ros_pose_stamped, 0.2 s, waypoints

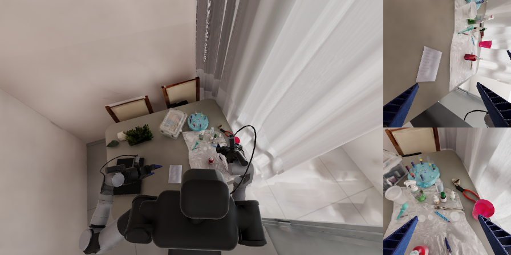R 440 -209 220, 81 14 -58, 15 -99 -2, 103. L 255 253 184, 40 -63 -66, 26 -61 75, 103. Camera 12 9 1239, 47 2 -88, 3 -100 -1
right_pose: {position: {x: 0.4404, y: -0.2093, z: 0.2198}, orientation: {x: -0.886, y: -0.062, z: -0.458, w: 0.044}}
right_gripper: {position: 0.1034}
left_pose: {position: {x: 0.2550, y: 0.2526, z: 0.1844}, orientation: {x: 0.888, y: 0.205, z: 0.136, w: 0.388}}
left_gripper: {position: 0.1034}

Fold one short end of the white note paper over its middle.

left_pose: {position: {x: 0.2497, y: 0.2184, z: 0.1629}, orientation: {x: 0.888, y: 0.245, z: 0.057, w: 0.386}}
